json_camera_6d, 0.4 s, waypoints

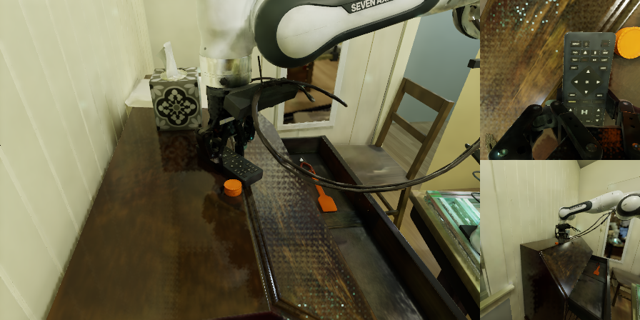R -22 3 629, 1 84 54, -74 37 -57, 53. Camera 744, 0 -84 -54
{"arm": {"position": [-0.022, 0.003, 0.629], "rotation": [0.676, 0.392, -0.624, -0.737, 0.371, -0.565], "gripper": 0.053}}

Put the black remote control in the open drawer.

{"arm": {"position": [-0.017, -0.005, 0.626], "rotation": [0.676, 0.392, -0.624, -0.737, 0.369, -0.566], "gripper": 0.013}}
